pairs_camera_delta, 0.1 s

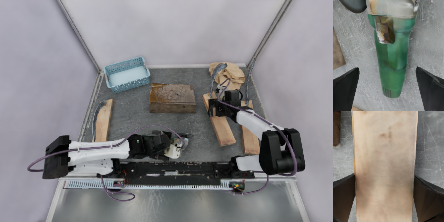R 291 2 895, -14 -16 98, 99 -12 12, 80. L -34 164 792, 43 6 90, -11 99 -1, 86. Camera 855, -3 -49 -87

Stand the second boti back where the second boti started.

R: position x=+21 y=-5 z=+10 rotation rx=+4.2 ry=+6.5 rz=+5.3 grip=-40 | L: rotation rx=+0.0 ry=+0.1 rz=-0.1 grip=-1
